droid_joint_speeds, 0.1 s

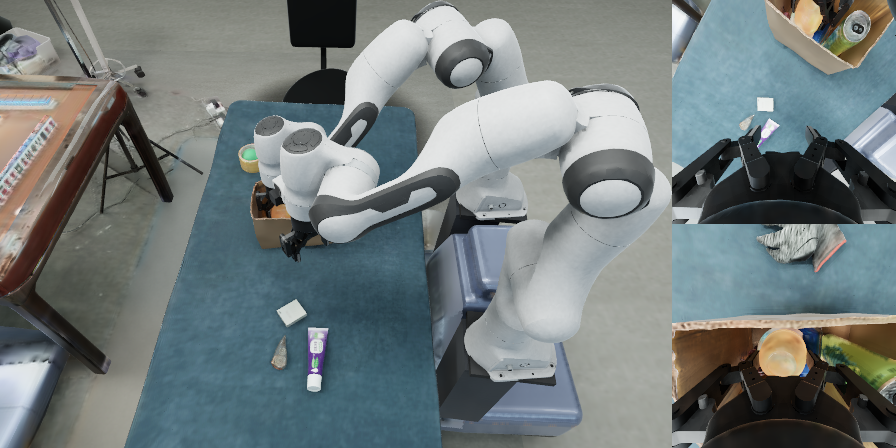R joints 23 29 -5 -110 4 139 49, 593 -48 88, -1 0 -100, -98 -21 1, 72. L joints 2 -10 -11 -136 -2 126 -5, 470 175 254, 0 0 -100, -73 -68 0, 69. Camera 344 744 1101, 7 -60 -79, -99 -12 0

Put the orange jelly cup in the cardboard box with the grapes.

[0.01, -0.11, -0.01, -0.01, -0.01, -0.10, 0.01, 0.09, 0.00, 0.00, 0.00, 0.00, 0.00, 0.00, 0.00, 0.19]
